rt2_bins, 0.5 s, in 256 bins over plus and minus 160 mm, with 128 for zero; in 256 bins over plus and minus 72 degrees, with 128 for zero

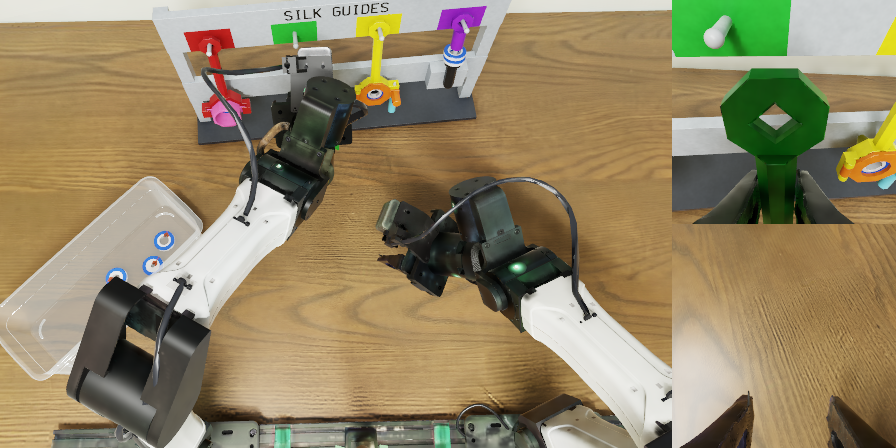R 267 -48 124, 30 64 -70, 91 -40 2, 35. L 479 56 202, 87 -3 -49, 0 -100 5, 14. Camera 43 39 904, 32 -1 -95, -2 -100 0

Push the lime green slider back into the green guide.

0 128 128 128 128 128 128 159 128 129 128 128 128 128 255
